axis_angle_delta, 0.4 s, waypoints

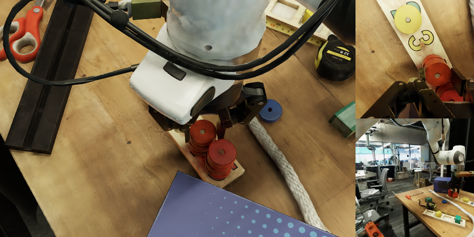R 717 -19 56, 0 0 -100, -81 59 0, 36. Camera 911 149 571, -31 -35 -88, -75 66 0

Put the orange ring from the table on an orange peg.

position: 0.1 0.0 0.7; gripper: 5.8
